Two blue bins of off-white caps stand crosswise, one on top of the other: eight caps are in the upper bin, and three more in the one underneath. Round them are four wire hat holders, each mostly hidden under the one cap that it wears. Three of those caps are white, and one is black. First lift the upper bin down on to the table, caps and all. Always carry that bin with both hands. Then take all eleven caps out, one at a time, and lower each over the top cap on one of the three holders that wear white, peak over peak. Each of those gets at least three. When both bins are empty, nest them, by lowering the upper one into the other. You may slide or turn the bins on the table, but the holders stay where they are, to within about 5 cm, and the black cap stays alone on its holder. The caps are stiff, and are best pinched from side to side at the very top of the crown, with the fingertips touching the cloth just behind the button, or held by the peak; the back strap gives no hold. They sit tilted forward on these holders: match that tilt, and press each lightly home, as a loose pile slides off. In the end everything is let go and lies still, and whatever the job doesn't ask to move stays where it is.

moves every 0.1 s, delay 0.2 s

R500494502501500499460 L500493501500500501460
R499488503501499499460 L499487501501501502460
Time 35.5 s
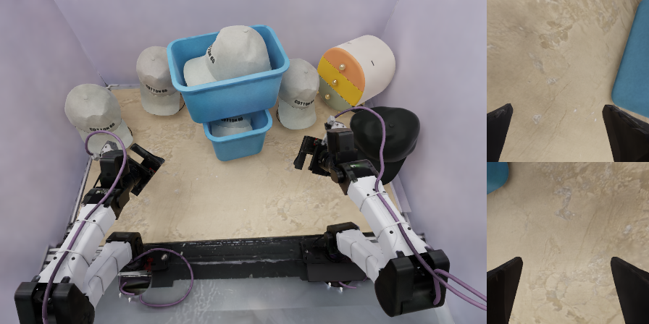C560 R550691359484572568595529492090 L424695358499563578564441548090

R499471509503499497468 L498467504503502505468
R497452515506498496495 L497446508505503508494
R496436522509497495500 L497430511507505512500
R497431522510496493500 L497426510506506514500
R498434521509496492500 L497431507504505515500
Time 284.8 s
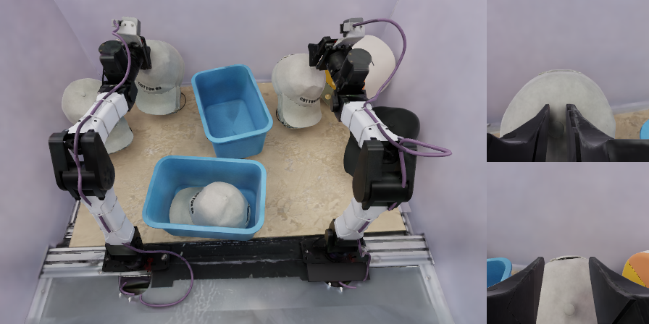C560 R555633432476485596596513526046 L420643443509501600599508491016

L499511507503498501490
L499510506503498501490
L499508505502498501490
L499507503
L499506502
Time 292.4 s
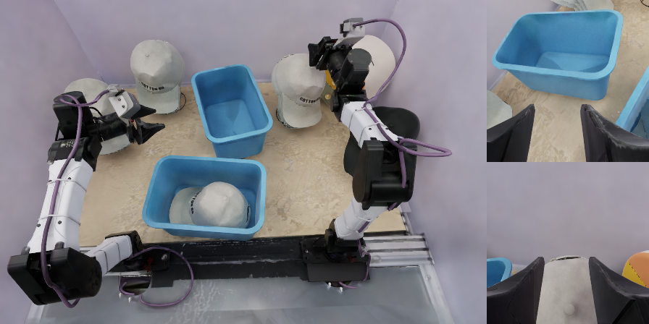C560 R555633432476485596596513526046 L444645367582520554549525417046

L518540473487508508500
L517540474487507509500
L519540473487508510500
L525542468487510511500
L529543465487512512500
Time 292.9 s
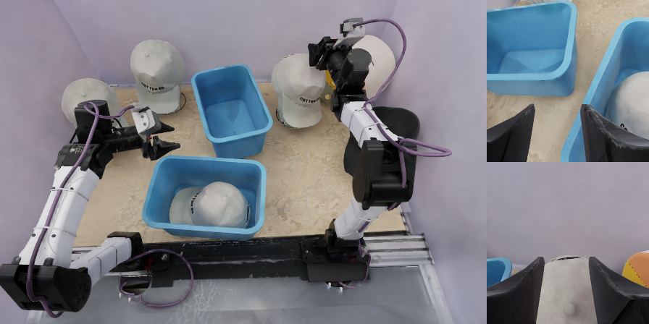C560 R555633432476485596596513526046 L455651356587530540534522409046

L526544466487510513500
L524543467488510513500
L523545468487510514500
L523546468487509514500
L522546470486509514500
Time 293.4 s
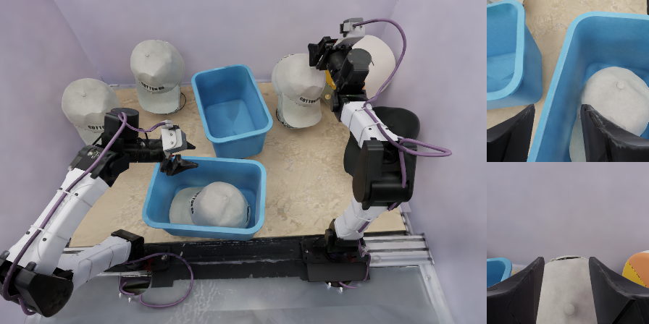C560 R555633432476485596596513526046 L470658342589541520513519403046

L522549470486509515500
L522549472487509515500
L520548473488509515500
L518551477489510514500
L515551483491509512500
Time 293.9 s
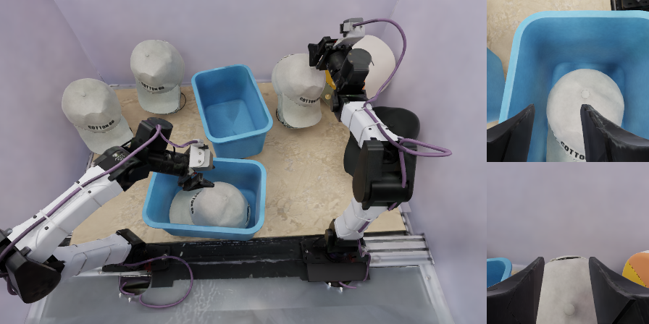C560 R555633432476485596596513526046 L481666332586551504497512401046

L513549486492509511500
L508541489494507509500
L505535493496505506500
L502533495497503504500
L501534495498502504500
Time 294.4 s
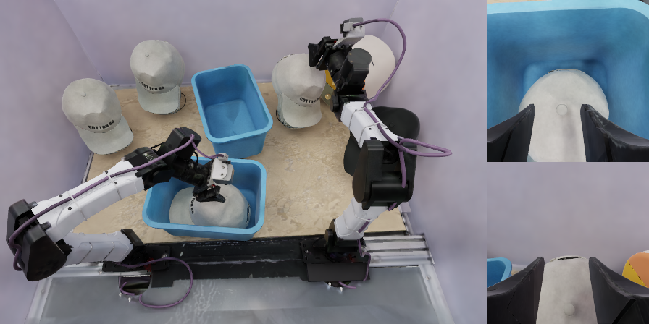C560 R555633432476485596596513526046 L488678327580559490486502401046

L502533495498502504500
L502530495498502504500
L501528496498501504500
L500528496497501504500
L499528495496501505500
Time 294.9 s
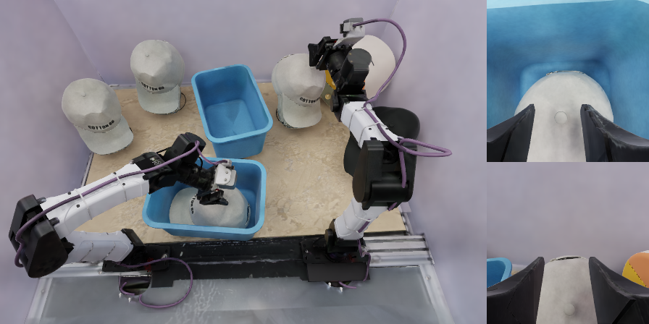C560 R555633432476485596596513526046 L489682327580559490485504401046

L499528495496501505500
L497525494496501505500
L496523493496501505500
L496521493496500505500
L495520493496500505500
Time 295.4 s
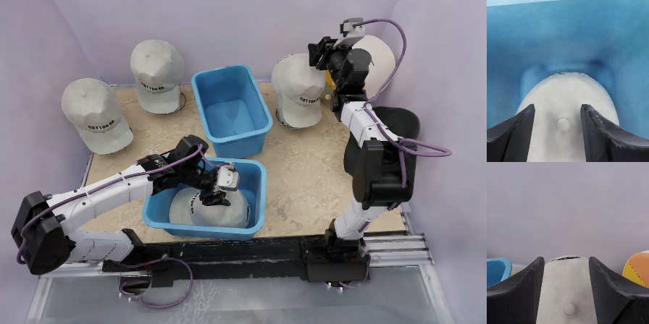C560 R555633432476485596596513526046 L490685327580559490484505401046

L495521493495500505500
L494520493495501505500
L495517494496501505500
L497511496497501503500
L498506497
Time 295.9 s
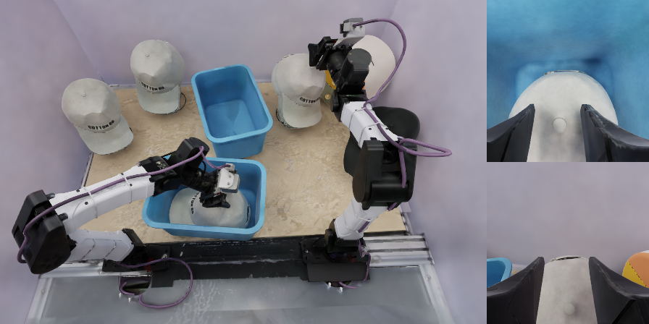C560 R555633432476485596596513526046 L490688326579560489484502401046

L497505497
L497505497
L497505497
L497505497
L497505497
L496504498
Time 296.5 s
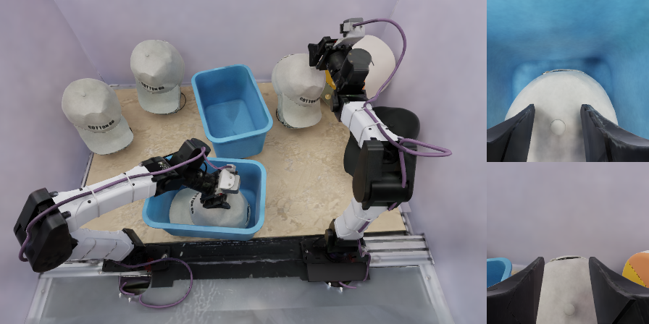C560 R555633432476485596596513526046 L490689326579561488484502401046

L496504498
L496504498
L496504497
L496504497
L497504498
L497503499
L498503499
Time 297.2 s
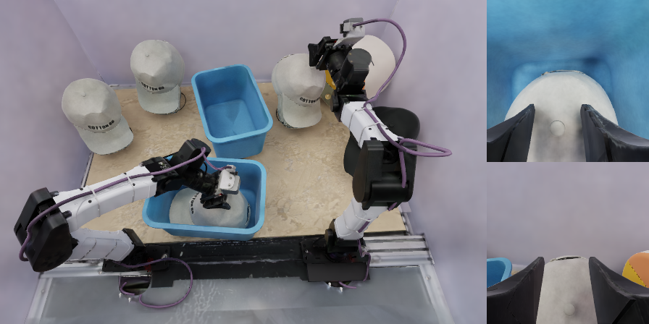C560 R555633432476485596596513526046 L490689326579560487483502401046

L498503498
L498503498
L498503499
L497503499
L498502499
L498502498
L498502499
L498502499
L498502500499499502460
L498502499500499502460
L499501500500499501467
L500499502501499500485
L500499502501499500485
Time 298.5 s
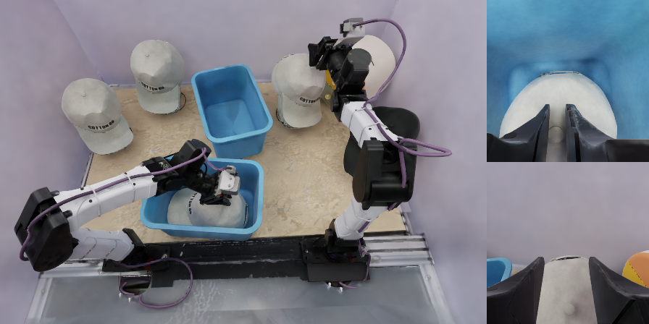C560 R555633432476485596596513526046 L490690325578561486483500402016

L500499502501499500485
L504494503
L508490505
L511477506
L513465507501498499490
L513449506502498498490
L514433506503498495490
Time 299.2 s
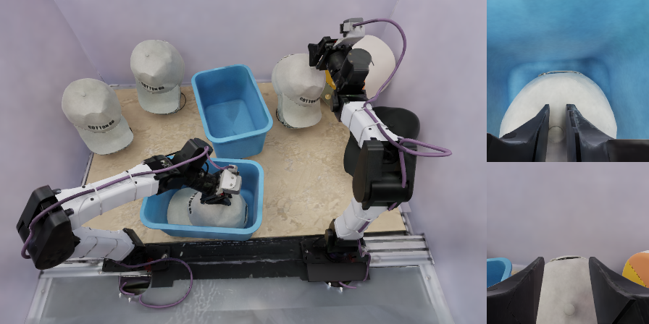C560 R555633432476485596596513526046 L490690325576564486483498401016

L517417505504499492490
L518429505505500489490
L518426506505500489490
L517423506506500489490
L518429506506501488490
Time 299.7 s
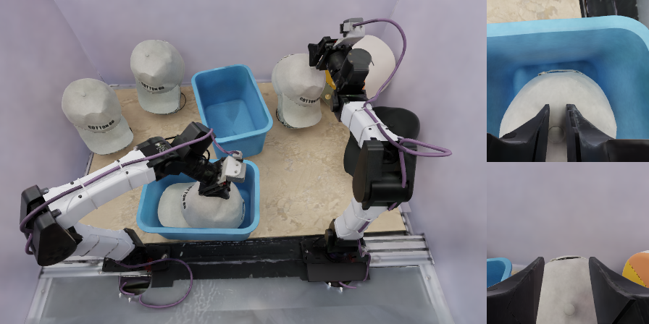C560 R555633432476485596596513526046 L489676325571569485486493401016

L519421505507501486490
L516419505507501487490
L518428506508501487490
L518421506509501486490
L514442504508501487490
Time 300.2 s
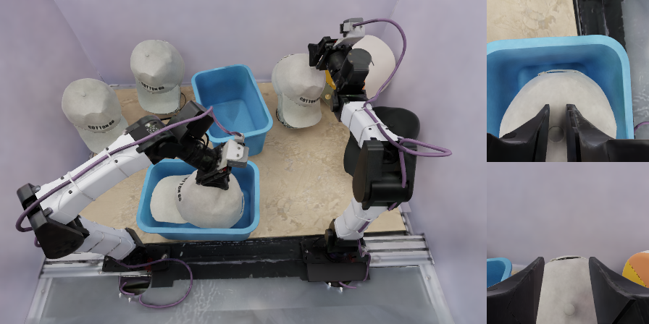C560 R555633432476485596596513526046 L491655326571569485488492401016

L514451506508501487490
L513464506508501487490
L514467506509501486490
L517465509510501484490
L518464509510501484490
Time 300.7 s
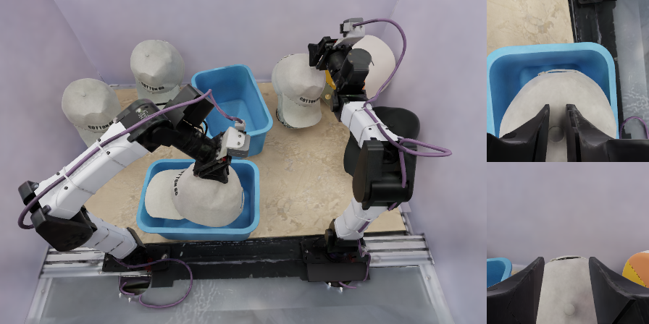C560 R555633432476485596596513526046 L490649325569571484488489401016

L518465509510502484490
L517469508509502485490
L515478506508502488490
L512485504506502491490
L510488504504501493490
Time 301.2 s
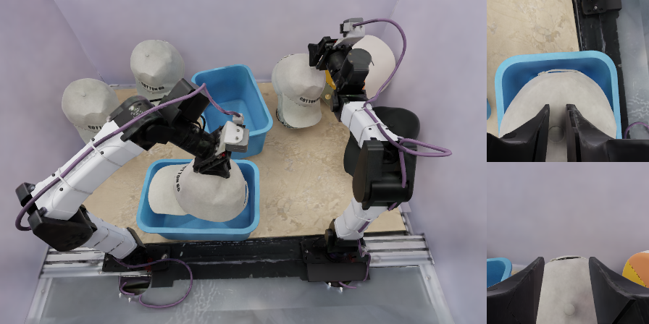C560 R555633432476485596596513526046 L492644326574566488488495401016

L507492504503501495490
L504496503502500497490
L502498502
hold
hold
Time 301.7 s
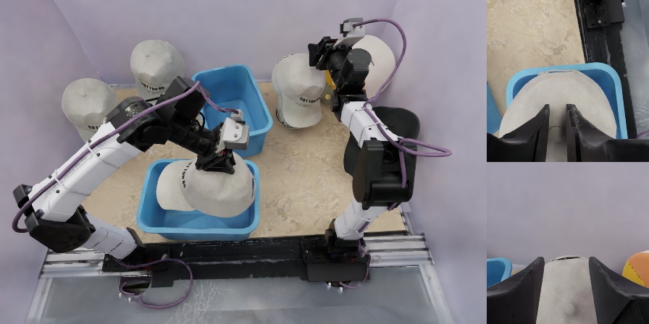C560 R555633432476485596596513526046 L494641327578562489486500401016

L498502500
L498502500
L498502500
L499502500
L499502500
L499502500
L499502500
L498501501500497500490
L498499501501495500490
L493495504503488499490
L489492508506482498490
L481490515508477497490
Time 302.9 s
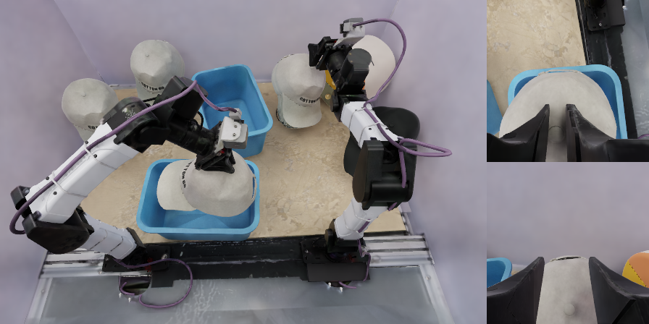C560 R555633432476485596596513526046 L494639327579561491488501401016

L476488521509474497490
L471487527509471497490
L467489531509470497490
L464491534508470498490
L460492537508470498490
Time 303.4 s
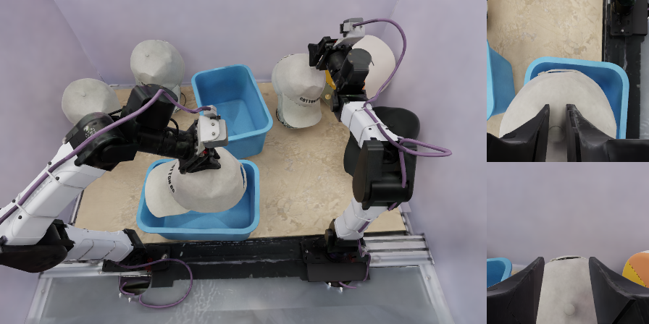C560 R555633432476485596596513526046 L484633328581556518514511402016

L470494532507476499490
L470496531506478499490
L469496531506478499490
L470497530506480499490
L467494530507479498490
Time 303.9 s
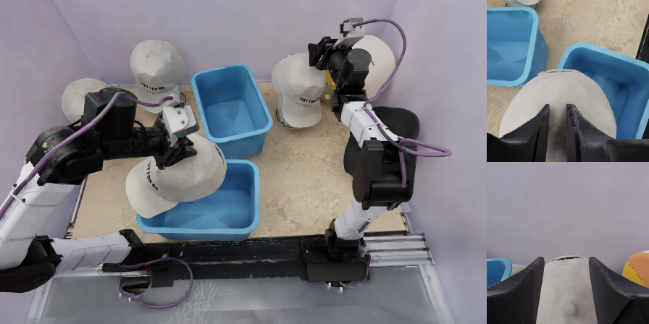C560 R555633432476485596596513526046 L471628334575551542538518409016

L465492530507480498490
L468493530507481498490
L466493531507480499490
L466494531507481499490
L467494531507482499490
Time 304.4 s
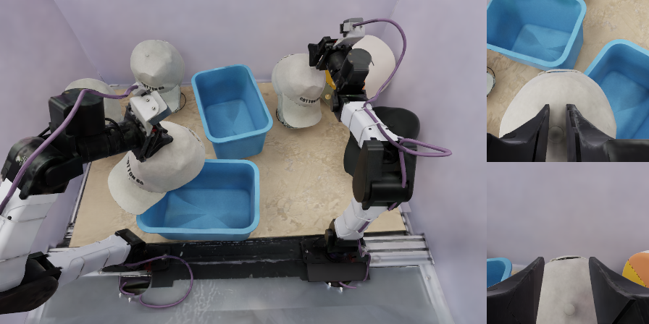C560 R555633432476485596596513526046 L457625341565545562559522422016

L465494532507482499490
L466493532508483499490
L469493531508485499490
L468493532509485499490
L467492533509485499490
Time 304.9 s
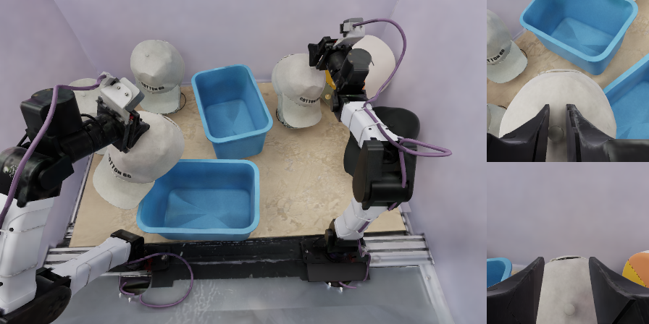C560 R555633432476485596596513526046 L442622349548538579578524442016

L469493532508486499490
L467493534509486499490
L466493535509485499490
L467495534509485499490
L465494536509484499490
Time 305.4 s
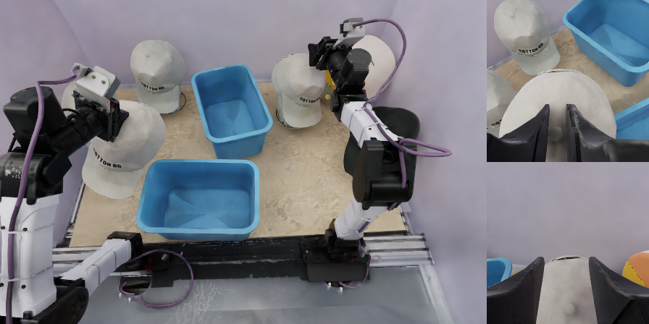C560 R555633432476485596596513526046 L429620357531531590589525461016

L463494538509483498490
L463495537509483497490
L460496539509481497490
L458497539509480497490
L459495537509480497490
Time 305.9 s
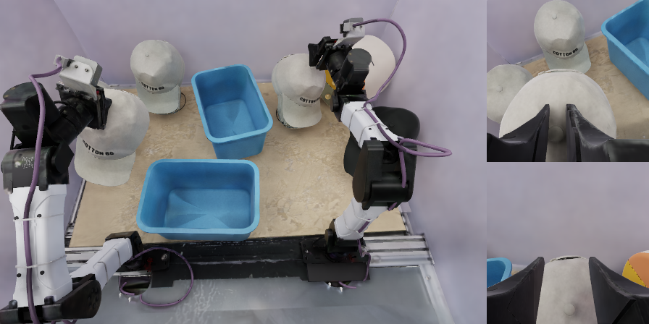C560 R555633432476485596596513526046 L417620366515523596594526479016

L457497537510479497490
L455498537510478497490
L458499533510479497490
L456499533511477497490
L455501534512476497490
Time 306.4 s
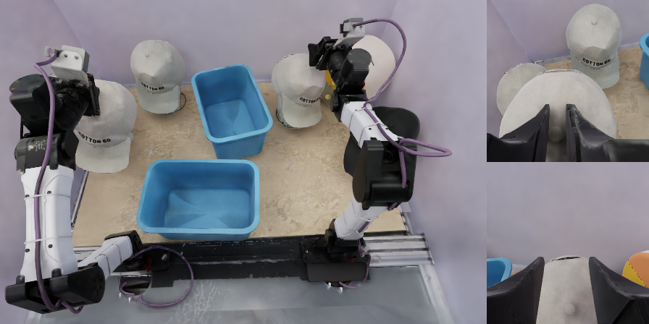C560 R555633432476485596596513526046 L403622378494517598597523502016

L458502530510478498490
L458509530510477497490
L459513529511475497490
L464513525511477497490
L466519525510480497490
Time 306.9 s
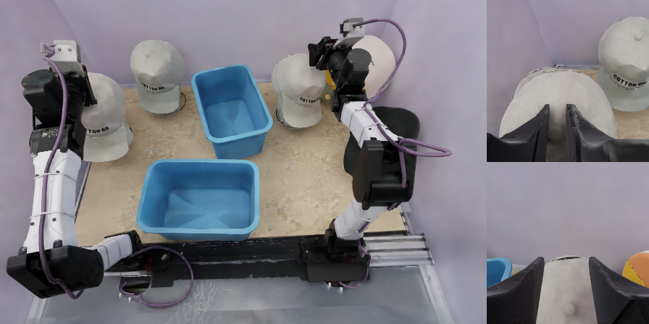C560 R555633432476485596596513526046 L392626388475510596595519523016

L469521523511483497490
L474517519510486497490
L477518519509488497490
L479516517508489497490
L479518515507490497490
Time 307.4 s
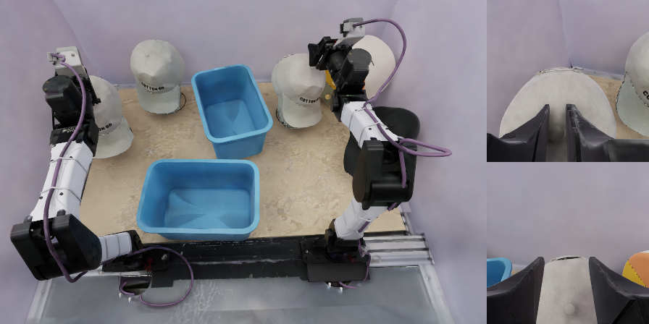C560 R555633432476485596596513526046 L384636396460507592591515538016

L480516512506491497490
L483515510505492498490
L485513508504493499490
L487513507503494500490
L487513506502494500490
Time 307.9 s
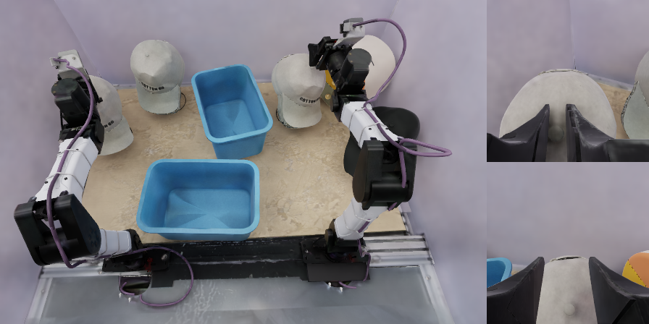C560 R555633432476485596596513526046 L380641400455503589589511545016

L488513506502495500490
L489514506502495500490
L489514505501495500490
L490513504501496500490
L492510503501496500490
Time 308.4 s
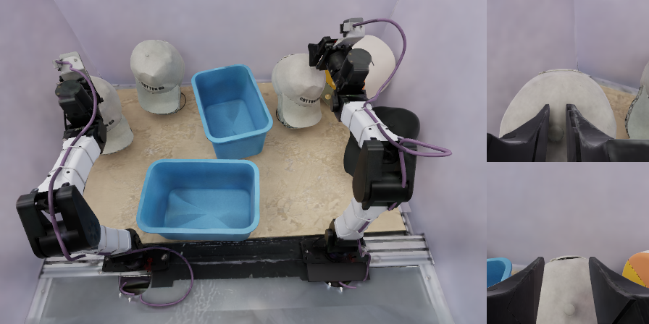C560 R555633432476485596596513526046 L378644402452502588588510547016

L493509502501497500490
L493508502501497500490
L493508502500497500490
L493508502500497500490
L494508501
